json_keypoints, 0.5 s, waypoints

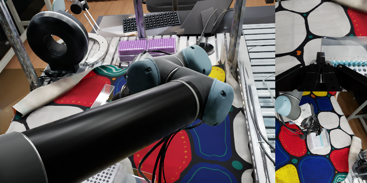R 563 35 107, 15 74 -65, 98 -20 0, 2. Camera -1 -248 738, 72 20 -66, 14 -98 -13
{"arm": {"points": [544.8, -53.9, 185.4, 551.7, 37.6, 107.2, 573.3, 33.2, 107.1]}}

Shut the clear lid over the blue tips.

{"arm": {"points": [539.6, -81.6, 156.7, 551.1, 24.7, 101.4, 570.8, 20.7, 101.3]}}
